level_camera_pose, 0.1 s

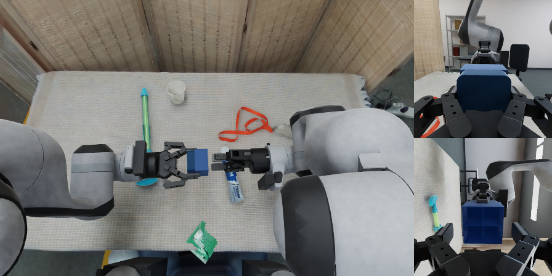R 21 656 206, -100 0 -5, 0 -100 -1, 85. L -33 656 204, 100 1 5, 5 -1 -100, 60. Camera 846, 0 92 40, 100 0 0
R505664302400500495500400499085 L492664301600501505505499400060

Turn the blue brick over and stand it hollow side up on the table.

R502664302400500495500400501085 L492664301600501505505499400020
